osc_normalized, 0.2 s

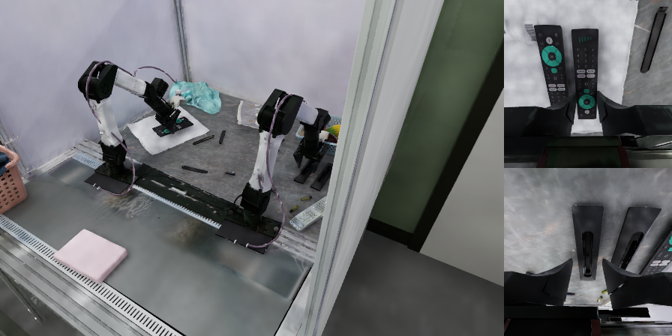R 356 -384 26, 23 -2 -97, -10 -99 0, 61. L 334 285 39, 46 -23 -86, -44 -90 1, 44. Camera -712 -644 902, 70 33 -64, 43 -90 0

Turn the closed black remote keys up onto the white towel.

[0.000, 0.000, -0.029, 0.000, 0.000, 0.000, -0.40, 0.001, 0.002, -0.027, 0.000, 0.000, 0.000, 1.00]
